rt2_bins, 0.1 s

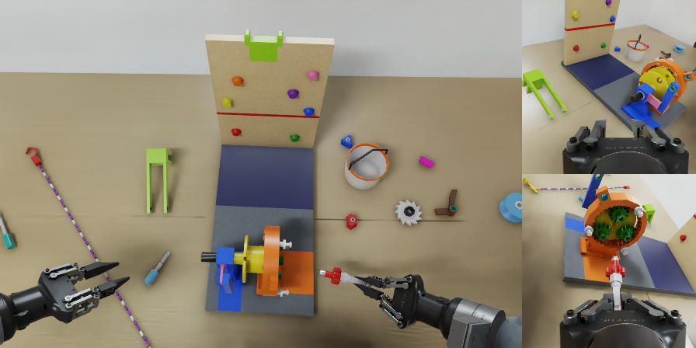R 336 -180 92, 45 67 -58, 87 -21 44, 10. L 333 247 169, 48 -68 -56, -72 -67 20, 36. Camera 152 1 913, 45 0 -90, 0 -100 0

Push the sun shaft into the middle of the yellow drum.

0 136 140 130 122 121 140 255 128 128 128 128 128 128 166
